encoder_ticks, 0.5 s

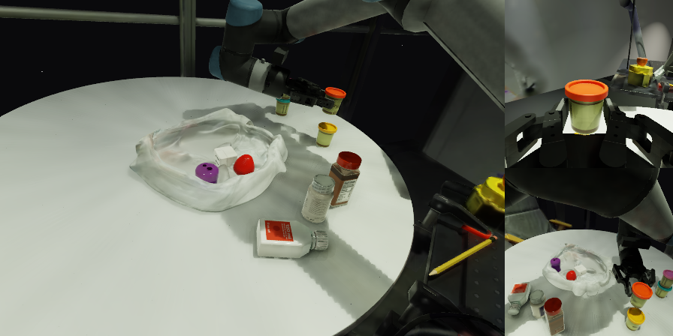R joints -201 -26 50 -35 -132 172, 531 -234 129, -92 -37 -14, -38 93 2, 41. Camera 299 457 383, 42 -70 -57, -80 -58 12
-235,1755,2615,1652,545,3999,41

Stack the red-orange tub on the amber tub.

-247,1767,2624,1644,530,4016,1
